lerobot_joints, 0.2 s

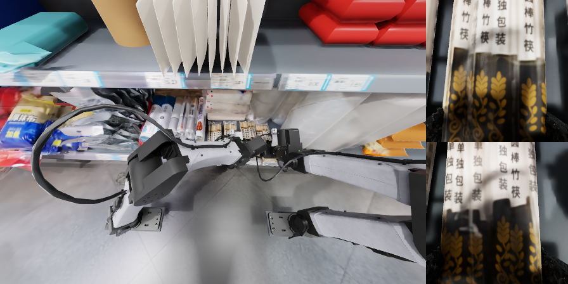R joints 11 86 29 3 6 8, 321 -267 188, 58 0 -82, 1 -100 1, 72. L joints -62 132 95 -37 -32 -59, 310 -79 188, 58 4 -82, 3 -100 -3, 71. Camera 36 5 740, 50 2 -87, 3 -100 0
{"right_j1.pos": 11.3, "right_j2.pos": 86.3, "right_j3.pos": 28.6, "right_j4.pos": 2.7, "right_j5.pos": 6.1, "right_j6.pos": 8.2, "right_grip.pos": 76, "left_j1.pos": -61.8, "left_j2.pos": 131.8, "left_j3.pos": 95.0, "left_j4.pos": -37.0, "left_j5.pos": -31.9, "left_j6.pos": -58.8, "left_grip.pos": 75}

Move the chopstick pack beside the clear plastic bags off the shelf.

{"right_j1.pos": 11.4, "right_j2.pos": 86.5, "right_j3.pos": 28.5, "right_j4.pos": 2.2, "right_j5.pos": 5.1, "right_j6.pos": 8.1, "right_grip.pos": 75, "left_j1.pos": -61.7, "left_j2.pos": 132.0, "left_j3.pos": 93.8, "left_j4.pos": -35.2, "left_j5.pos": -30.8, "left_j6.pos": -58.3, "left_grip.pos": 75}
